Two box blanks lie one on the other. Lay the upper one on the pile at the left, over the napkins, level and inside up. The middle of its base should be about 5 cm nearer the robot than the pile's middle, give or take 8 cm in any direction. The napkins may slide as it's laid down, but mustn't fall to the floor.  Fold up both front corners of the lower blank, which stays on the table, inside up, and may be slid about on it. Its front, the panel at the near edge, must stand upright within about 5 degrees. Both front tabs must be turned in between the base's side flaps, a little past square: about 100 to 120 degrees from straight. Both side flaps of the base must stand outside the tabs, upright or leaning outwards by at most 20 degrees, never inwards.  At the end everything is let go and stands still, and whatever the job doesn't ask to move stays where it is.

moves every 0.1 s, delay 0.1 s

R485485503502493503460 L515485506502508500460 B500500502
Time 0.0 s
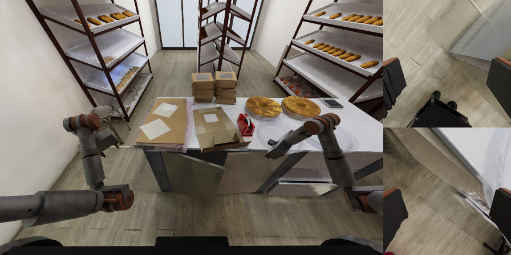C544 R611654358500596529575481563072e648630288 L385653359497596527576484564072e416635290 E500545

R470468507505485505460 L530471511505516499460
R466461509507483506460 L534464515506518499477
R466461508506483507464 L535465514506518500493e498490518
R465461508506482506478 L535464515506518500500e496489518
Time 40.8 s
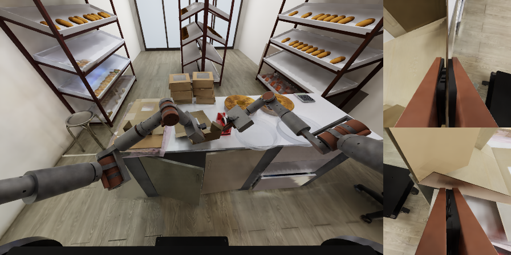C545 R545636381426564479473500596000e625596324 L517630363554582519528503404002e419609317 E500545

R492496499
R498494501
R501489502
R504473495501500496500
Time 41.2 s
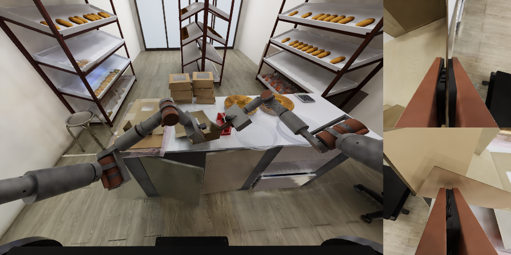C545 R543634382426564479473500596000e624595325 L517630363554582519528503404002e419609317 E500545

R506461488502500492500
R515456489503500491540
R524456491503500491540
R517474496502500495540
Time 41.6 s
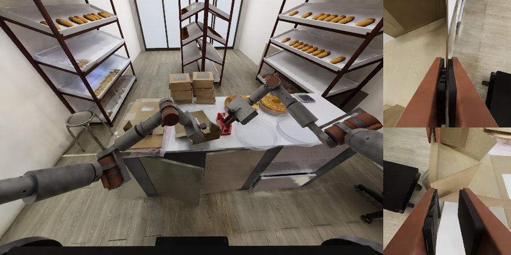C545 R547618377433572481473501596028e629589326 L517630363554582519528503404002e419609317 E500545

R505493501501500499532
R500501500500500500520
R500500500500500500505
hold
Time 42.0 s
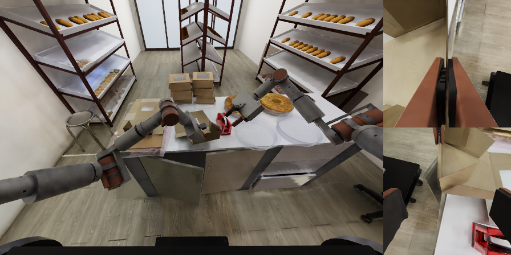C545 R550613377436574482473501596072e632585327 L517630363554582519528503404002e419609316 E500545

hold
L499506501
L499512503
L499514504e490498504
L498514503e489497506
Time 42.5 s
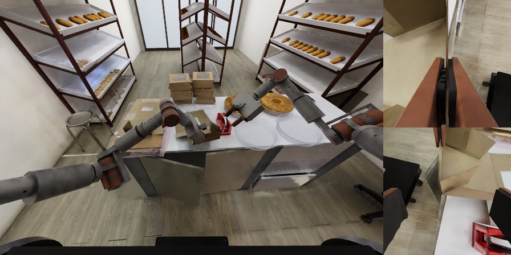C545 R550613377436574482473501596072e632585327 L517632364555581519528503404002e418609316 E500545

L497513503
L499512503
L499513503
L498514503e492498503
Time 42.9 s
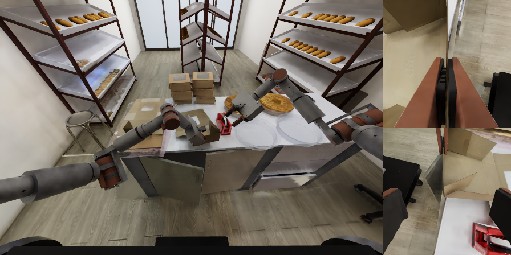C545 R550613377436574482473501596072e632585327 L517637365555581519528503404002e415609317 E500545

L499514503e492497505
L498513503
L499512503
L499514502
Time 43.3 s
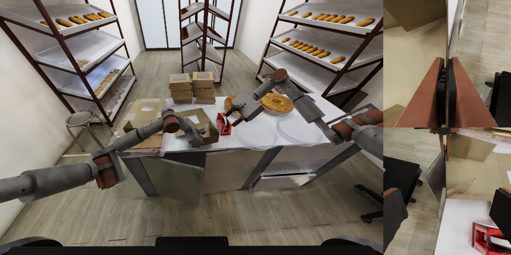C545 R550613377436574482473501596072e632585327 L517643367555581519528503404002e413610318 E500545

L499515501
L499514501
L499511501e497500501
L499511502e497500501
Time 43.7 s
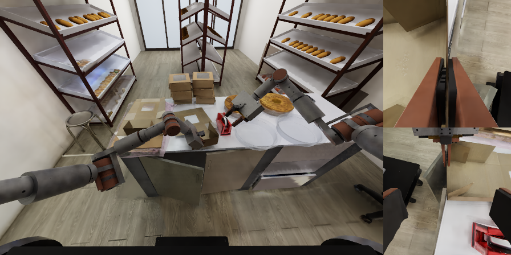C545 R550613377436574482473501596072e632585327 L516648367555581519528503404002e412612317 E500545

L499514502
L499515502
L499515502
L499511501
